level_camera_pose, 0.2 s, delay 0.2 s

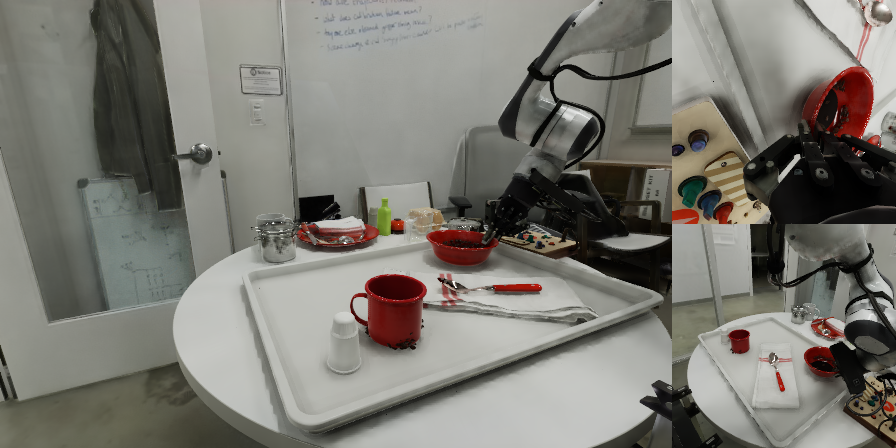R 367 249 763, -54 84 -8, -83 -55 -10, 7. Camera 300, -1 25 97, 100 3 0
R592562441446584492417445490007

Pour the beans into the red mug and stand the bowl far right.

R591562441446584493417445490000
